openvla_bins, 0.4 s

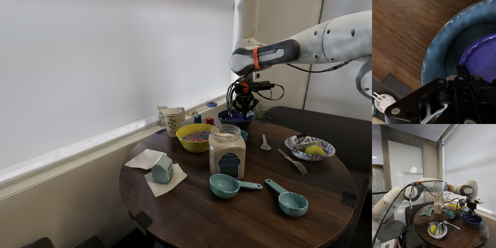R 284 -36 904, 13 92 37, -99 10 11, 2. Camera 393, -8 -92 -38

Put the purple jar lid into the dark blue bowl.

129 135 131 128 128 127 1
